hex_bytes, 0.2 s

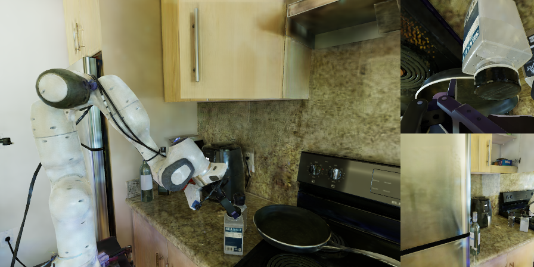R 118 403 702, 56 82 11, -20 1 98, 88. Camera 565, 0 14 99, 100 1 0

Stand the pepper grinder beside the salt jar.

76F8C279B7F28647F4000
